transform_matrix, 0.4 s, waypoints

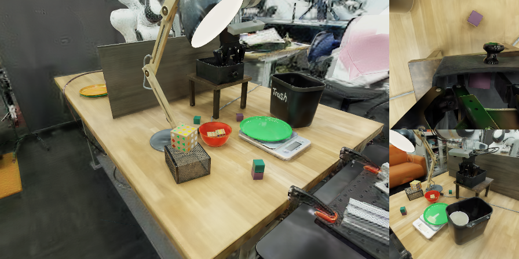R 661 -100 182, -7 -6 -100, 15 99 -7, 43. Camera 29 567 434, 69 -53 -49, -61 -79 -2
matrix: -0.986 0.149 -0.073 0.661 0.153 0.987 -0.057 -0.100 0.063 -0.067 -0.996 0.182; gripper: 0.043

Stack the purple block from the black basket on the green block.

matrix: -0.986 0.149 -0.074 0.661 0.153 0.987 -0.058 -0.100 0.065 -0.068 -0.996 0.182; gripper: 0.000
